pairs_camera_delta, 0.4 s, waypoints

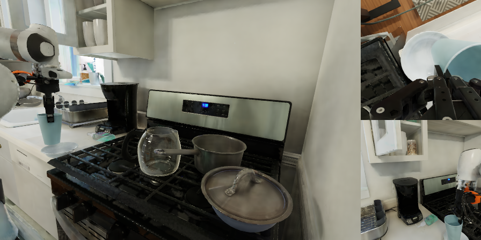R -535 -4 723, -12 96 26, -57 -28 77, 4. Camera 350, 5 -97 -22

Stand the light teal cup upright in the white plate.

position x=+37 y=+17 z=-14 rotation rx=+4.1 ry=+2.4 rz=+1.0 grip=-4
